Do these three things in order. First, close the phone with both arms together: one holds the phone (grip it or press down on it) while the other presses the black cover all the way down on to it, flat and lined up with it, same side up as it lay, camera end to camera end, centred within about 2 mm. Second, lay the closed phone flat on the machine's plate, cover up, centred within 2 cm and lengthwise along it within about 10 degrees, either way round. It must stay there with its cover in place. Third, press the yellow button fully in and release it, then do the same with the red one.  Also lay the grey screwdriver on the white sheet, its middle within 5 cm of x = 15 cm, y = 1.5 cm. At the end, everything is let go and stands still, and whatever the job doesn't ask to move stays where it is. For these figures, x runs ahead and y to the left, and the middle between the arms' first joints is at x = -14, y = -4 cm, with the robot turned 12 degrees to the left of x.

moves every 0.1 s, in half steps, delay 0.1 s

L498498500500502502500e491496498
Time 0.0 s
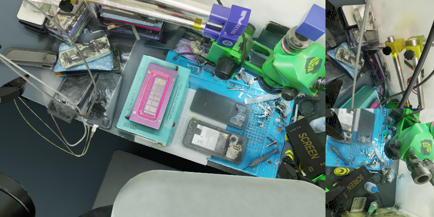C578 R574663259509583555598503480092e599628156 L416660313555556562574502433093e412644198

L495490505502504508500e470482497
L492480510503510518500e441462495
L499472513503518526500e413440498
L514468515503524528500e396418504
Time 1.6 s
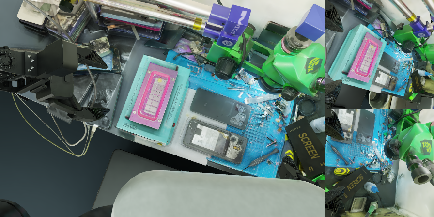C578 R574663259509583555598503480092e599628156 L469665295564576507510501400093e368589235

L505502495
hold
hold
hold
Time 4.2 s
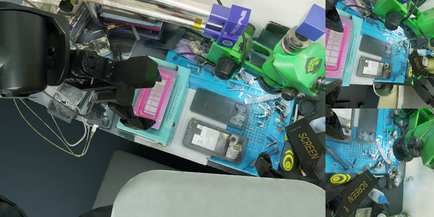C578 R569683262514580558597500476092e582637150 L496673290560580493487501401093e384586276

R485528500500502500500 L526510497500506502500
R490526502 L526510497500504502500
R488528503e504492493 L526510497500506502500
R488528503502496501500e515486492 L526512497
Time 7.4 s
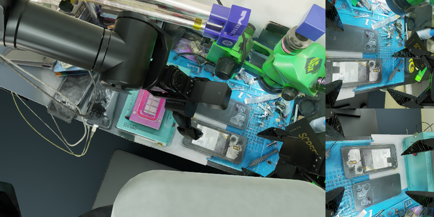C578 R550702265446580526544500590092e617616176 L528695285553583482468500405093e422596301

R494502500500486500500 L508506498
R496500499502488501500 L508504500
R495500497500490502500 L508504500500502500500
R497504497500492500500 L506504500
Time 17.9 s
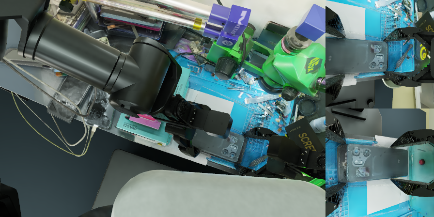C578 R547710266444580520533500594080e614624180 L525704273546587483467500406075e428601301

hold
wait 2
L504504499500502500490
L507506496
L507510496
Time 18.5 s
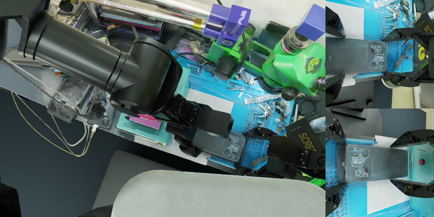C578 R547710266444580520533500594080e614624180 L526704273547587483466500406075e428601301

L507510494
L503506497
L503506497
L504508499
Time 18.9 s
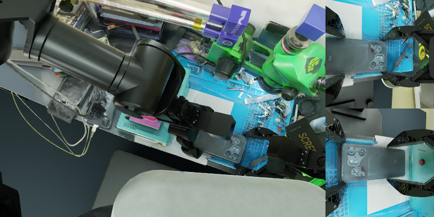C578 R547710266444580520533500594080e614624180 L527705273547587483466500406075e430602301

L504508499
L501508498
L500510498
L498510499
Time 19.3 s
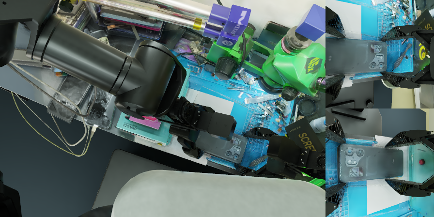C578 R547710266444580520533500594080e614624180 L528706273547587483466500406075e431603301

L498510500
L498512499
L496512499
L494512501
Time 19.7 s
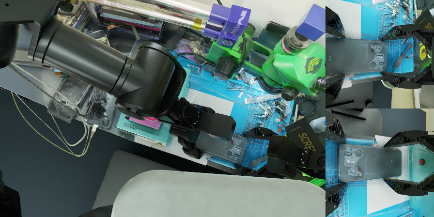C578 R547710266444580520533500594080e614624180 L528707272547586483466500406075e431604301

L494512501
L492512502
L492510502
L492510500
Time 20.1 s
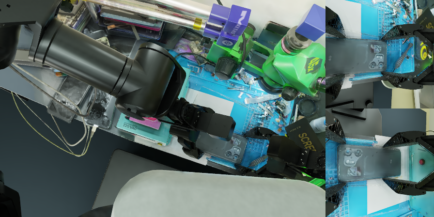C578 R547710266444580520533500594080e614624180 L528708272548586483466500406075e431604301

L492510500
L492510500
L492510500
L492510500
L492510500
L492510500
L492510500
L492510500
L492510500
L492510500
L492510500
L492510500501500504518
L492510500501500504518
L492508500500500502515
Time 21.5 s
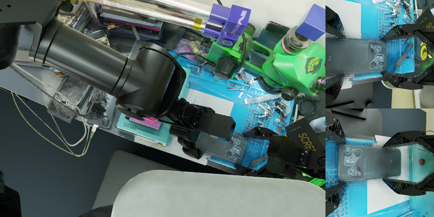C578 R547710266444580520533500594080e614624180 L528708273547587483466500406080e431605301

L496504499500500500508
hold
hold
hold
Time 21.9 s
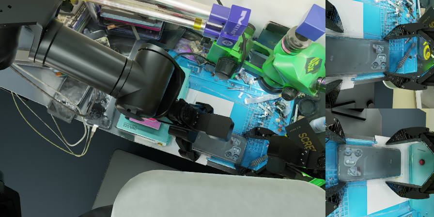C578 R547710266443580520533500594080e614624180 L527709272547587483466500406092e431605300

hold
L502502500501498506500
L502506501503496512500
L510500499503500505500
L509498502
hold
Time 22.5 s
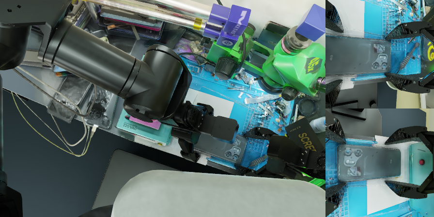C578 R547710266444580520533500594080e614624180 L527710272543589485467500406092e434605301

hold
hold
R500500500500500500514 L502498500500500500474
R500500500500500500513 L502500500500500500474
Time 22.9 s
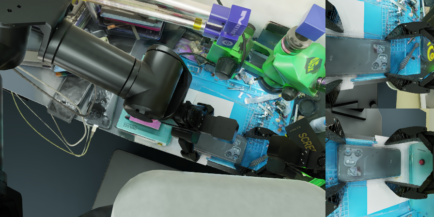C578 R547710266444580520533500594080e614624180 L528710273543589485467500406091e434605301

R500500500500500500511 L502500500500500500477
R500500500500500500506 L500500502500500500486
L500500500500500500486
L500500500500500500486
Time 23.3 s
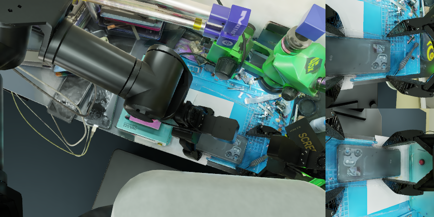C578 R547710266444580520533500594092e614623180 L528710272543589485467500406080e435605301

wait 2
R508492498 L500488500
R515484494 L498476500
R521478495 L501468504
R521478495 L500466506
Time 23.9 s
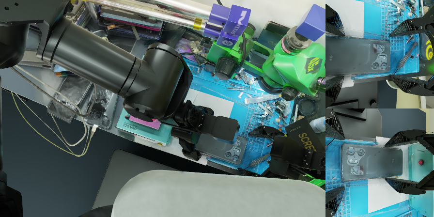C578 R549708265444580520533500594092e615621179 L527708272542589485467499406080e434604301

R521478495 L500466506
R523478492 L500466506
R523478492 L500466506
R521482495 L499470504
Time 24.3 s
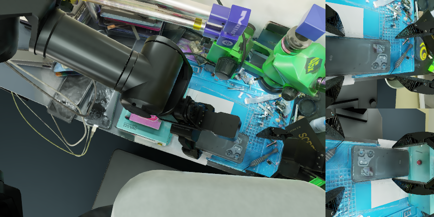C578 R553704264443580520533500594092e618616178 L526702273542589485467500406080e433600302

R512490497 L500482502
R504496499 L500492502
hold
hold
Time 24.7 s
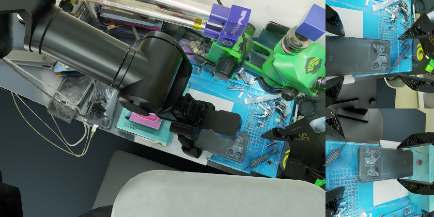C578 R555702263444580520533500594092e619613177 L526699273542589485467500406080e431599302

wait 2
R502500500498516500460 L499486502500492500490
R504500499498532500460 L493476504500484500490
R502500493498536499460 L493472506502482500490
R501500489498536499464 L491472504500482500490
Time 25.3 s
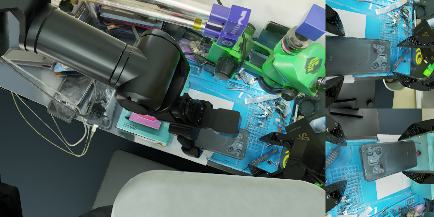C578 R555702264447580528547500588063e620611175 L525696274543590488474500403080e430598302

R500500492498538500479 L493472504500482500490
R504502491496538501487 L491474506500482500490
R502502491496536501495 L491474506500482500490
R502500493496536499500 L489474507500480500490
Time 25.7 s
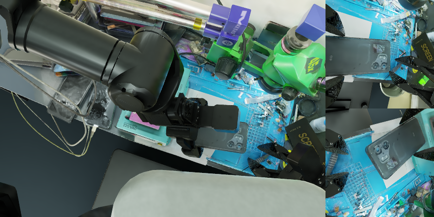C578 R556702263457581541570501572036e619608171 L523691275544590494487500401080e426597301

R500500492496538499500 L487474507502480500490
R499498494498538500500 L487474507502478500490
R500500494498538500500 L485476508500476500490
R500500494498538500500 L486478510500476500490
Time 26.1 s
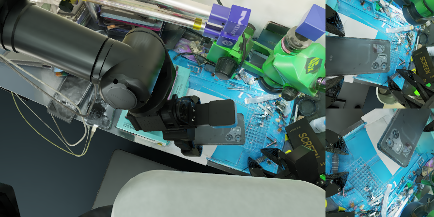C578 R558702262471582549587501550035e617611167 L520686276544590502503500400080e423597300

R499500494499538502500 L482480511500476500490
R499500494499538502500e468534473 L480482511500474500490
R500502494498538500500e464538474 L476486512500472500490
R499500494498536500500 L476490510500472500490
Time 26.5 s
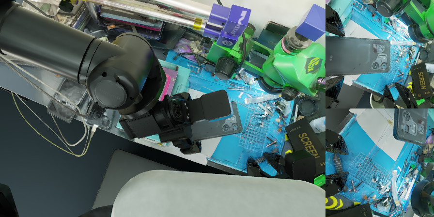C578 R559702262486582555597501523035e611617161 L517682279542590510521501402080e418596299

R496502493497536503500 L473494509500472500490
R499500494497538503500 L473496509500472502490
R499500496498540500500 L471498509500472502490
R497500495498538500500 L471500509500472500490
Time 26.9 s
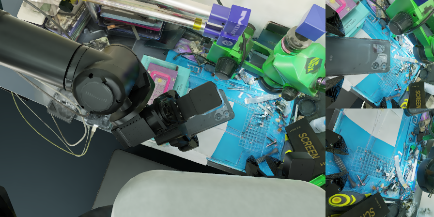C578 R560702261502583555600501496035e601626156 L512680282539590519541502409080e413598297

R492502494499538502500 L469502508498472500490
R497500495499538502500 L469504508499474502490
R496502493497538503500 L471504509500474502490
R497502495497538503500 L471504509500472502490
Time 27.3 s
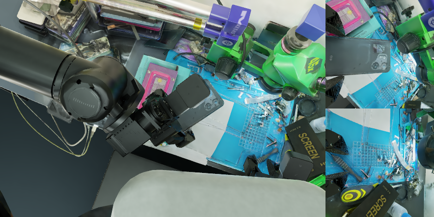C578 R561701260517584552595500469035e588635153 L506679285534590527558502418080e408599294

R495502495499538502500 L471504507498472500490
R497502497500538500500 L471504507498474500490
R495510495499534502500 L471504507499474502490
R493516496499530502500 L473504507500474502490
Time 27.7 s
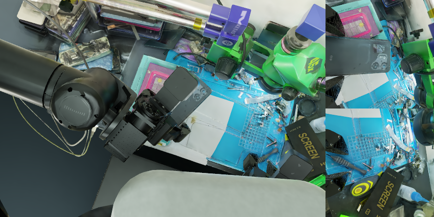C578 R562702259530584545583500444035e574641152 L501680287528590533573503432080e404601291

R497514497498518500500e440516499 L482504503500484500490
R494516500e460508496 L484504502498486500490
R500520500 L481502507498482500490e498494500
R500520500 L481502507500484502490e499492502
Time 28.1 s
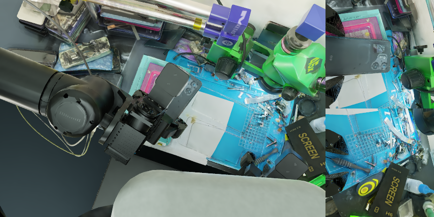C578 R562704258534585541576500436035e565644152 L497680289523590536582503442080e403603290

R498512499 L481502505500486502490
R496504499 L485502504500486502490
L485502504500486502490
L488502503500488500490
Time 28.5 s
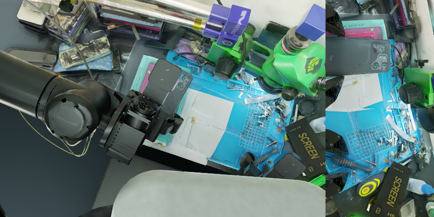C578 R562706258534585540576500435035e564644152 L494680291518590539587504452080e402602290

L490502501500488500490
Re487500497 L488504503500490500490e501492504
Re485500498 L490504501498492500490e503488505
L490502502500494502490
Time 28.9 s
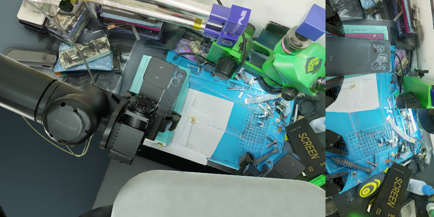C578 R561706258534585540576500435035e563644152 L492680292515590540591504459080e402603289

L492502502500494502490
L496502499500494500490
L496502499
L498504499500498500490e506490507
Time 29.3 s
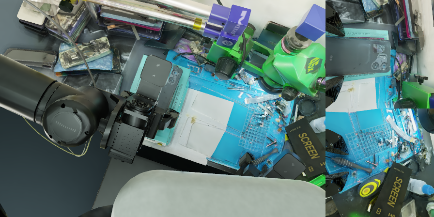C578 R561706258534585540576500435035e563644151 L490681292512590541593504463080e402602290

L498506499e508488508
L500506498500498500490
L500506498
L500506498
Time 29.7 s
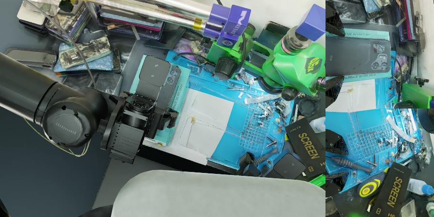C578 R561706258534585540576500435035e562644151 L490681292512590542594504465080e403601291

L500508498
L500506500e511490510
L500506500e511488512
L498506500500498502490
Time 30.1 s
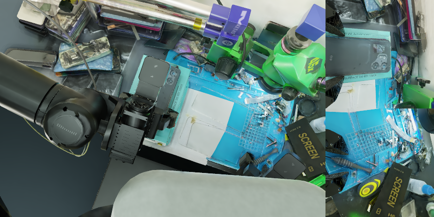C578 R561706258534585540576500435035e562644151 L490682292512590541594504465080e404600291

L500506498
L500506498
L498506499
L498504500
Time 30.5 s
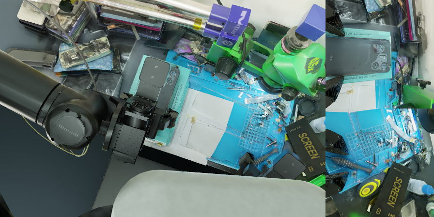C578 R561706258534585540576500435035e562644151 L489683292511590542594504466080e405600292

Le505490505
Le505490505
hold
hold
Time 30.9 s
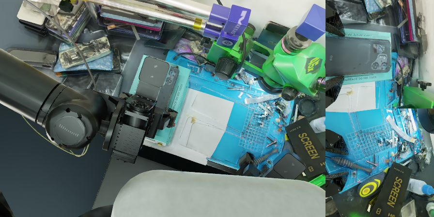C578 R561706258534585540576500435035e562644151 L489683293510590542594505467080e405599292

hold
hold
hold
hold
R500500500500500500465 L500500500500500500514
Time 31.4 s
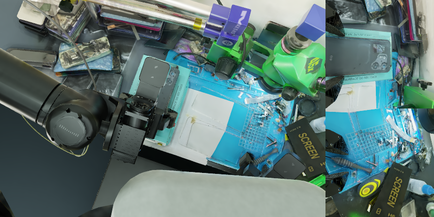C578 R561706258534585540576500435035e562644151 L489683292510590542594505466080e405599292

R500500500500500500465 L500500500500500500513
R500500500500500500474 L500500500500500500511
R500500500500500500488 L500502498500500500506
R500500500500500500488
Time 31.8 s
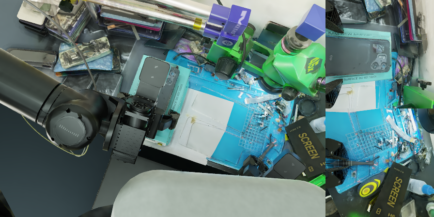C578 R561706258534585540576500435012e562644151 L489683293511590542594504466091e405599292

R500500500500500500488
hold
hold
R497490503 L499490494
R495478503 L497480488
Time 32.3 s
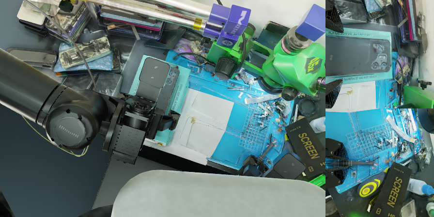C578 R561706258534585540576500435012e562644151 L489683292511590542594504466092e405599292

R488472509500496502490 L496478485499500494500
R485476512502492501490 L494484483496498491500
R481484515502486500490 L491490480493498489500e466484482
R475492515500482500490 L492494475493498487500e463484476
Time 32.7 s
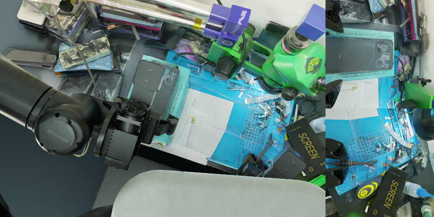C578 R559702259532585542579500438012e563645153 L489680288515591539594500466092e401598290

R473496517500478500490 L488496476494498485500
R473498517500478500490 L488498476492498485500
R475498515500478500490e509506512 L487500472491498488500
R473500515502476500490e507506513 L489498474493498487500
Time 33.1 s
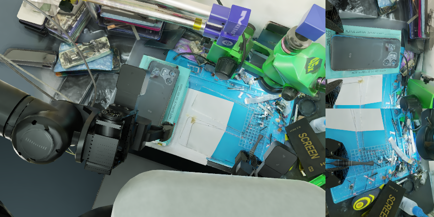C578 R554701262526585545587500451012e566646156 L488679283524591535594488467092e393596284

R475500517502478500490 L489500474492498485500
R477500516500478500490 L489500472492498485500
R475500517500478500490 L487502474492498485500
R477500516500478498490 L491504471492498485500
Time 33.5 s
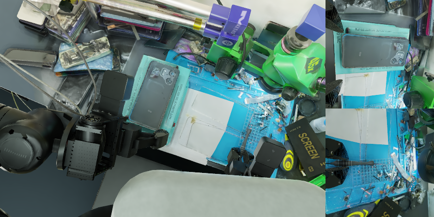C578 R548701265518585549594500465012e569647159 L487679278534589530592476468092e385595275

R473502515500478500490 L492506475494496485500
R473500517500478500490 L493508473494496485500
R475502515500476500490 L493514473494496485500
R475500517502476500490 L497518474494498485500
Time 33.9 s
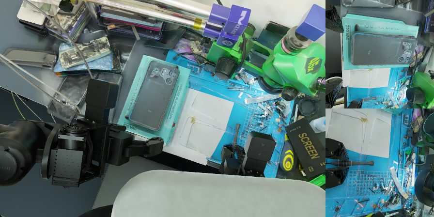C578 R543702268510585551598500480012e572649164 L486679272544586527588464470092e378594265

R477502514500478498490 L498522478496496485500
R475502515500478500490 L500524484498494486500
R475500517500478500490 L499528482497496488500
R477500514500478498490 L503528481499498488500
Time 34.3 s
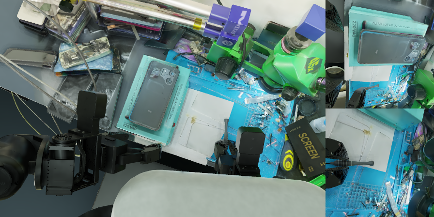C578 R538702271502585553600500496012e576650170 L488683269554580527584453473092e376595261

R473500515502478500490 L505528486501496489500
R475502515500476500490 L506530484500496492500
R479504514500476498490 L509530485500498492500
R480500518502480500490 L509528487502498491500
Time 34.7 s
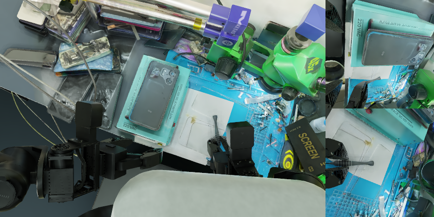C578 R532702274493585552599500513012e580650177 L489687267559575529580446474092e378598264

R488500509500488500490e530492529 L504520491
R489502507500488498490e531492531 L505518488499500494500
R486502510500484498490 L507516494500498492500
R484502508500484500490 L505518495503498495500
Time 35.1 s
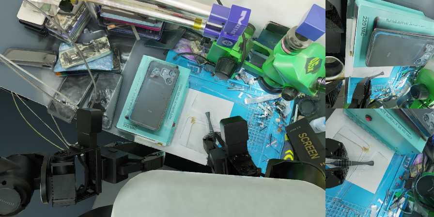C578 R529702276487585551597500523012e584650183 L491691265563571531578442475092e381603267

R488502509500486500490 L506518492501498496500
R491504506500488498490 L506516492501498496500
R490502509501490498490e526488530 L505514495503500495500
R489502507501490498490e528486530 L505512495501500496500
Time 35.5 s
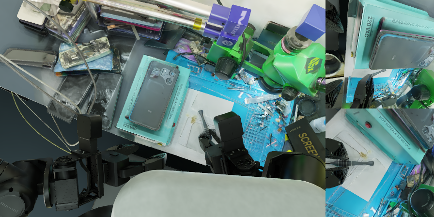C578 R525702277482585550595501532012e587649188 L492694264565569533576440476092e384607269

R495506503500490498490 L503512497501498496500
R493506504500492500490 L506510499
R497508503500494498490 L505510497501500496500
R497508503500494498490 L504508499
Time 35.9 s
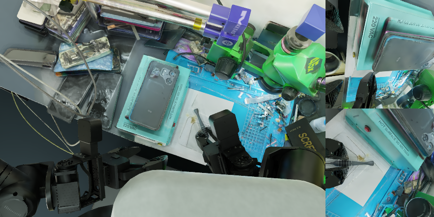C578 R523703278480585549593500538012e590647192 L494695263567566533574437476092e386611270

R497506503e517490516 L502510500501500498500
R497504503500496500490e517490516 L504508501501498498500
R500506500 L502506500
R500506502
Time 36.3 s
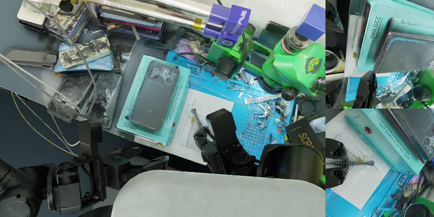C578 R522704279478585549591500540012e592646194 L494697263568565534573436476092e387613270

R500508500
R500506502
R500506500500498500490
R502506500e510494506
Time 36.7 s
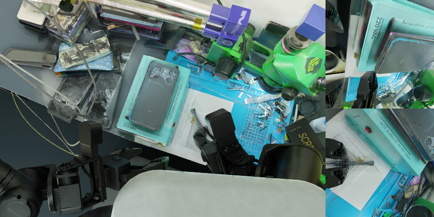C578 R522705279478585548591500541012e592646195 L494697263568565534573436476092e388613270

R504506499
R502508500
R500508500
R502506501
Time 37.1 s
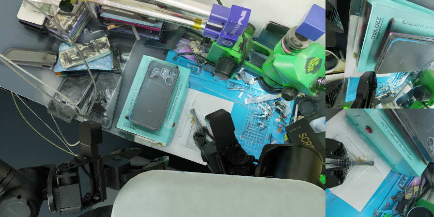C578 R522706279478585548591500541012e593646195 L494697263568565534573436476092e388613270

R502506501
R502506501
R502506500
R502504500
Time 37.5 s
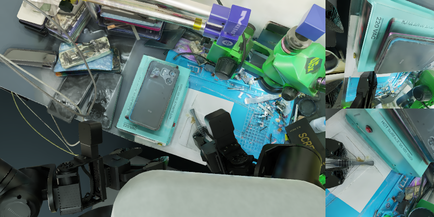C578 R522706279478585548591500542012e593646195 L494697263568565534573436476092e388613270

hold
hold
hold
R502500500500498500520 L500500500501500498460
R502500500500498500520 L500500500501500498460
